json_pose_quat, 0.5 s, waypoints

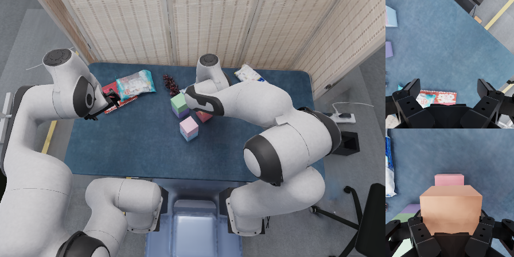R 465 -36 173, -1 0 -100, -80 -60 0, 65. L 311 360 365, 1 0 -100, -61 79 0, 85. Camera -39 12 1123, 36 0 -93, 3 -100 0
{"right": {"position": [0.465, -0.036, 0.173], "rotation": [0.001, 0.896, -0.445, -0.003], "gripper": 0.065}, "left": {"position": [0.311, 0.360, 0.365], "rotation": [0.003, -0.322, 0.947, 0.000], "gripper": 0.085}}

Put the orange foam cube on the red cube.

{"right": {"position": [0.474, -0.043, 0.146], "rotation": [0.002, 0.896, -0.443, -0.001], "gripper": 0.026}, "left": {"rotation": [0.003, -0.321, 0.947, 0.001]}}
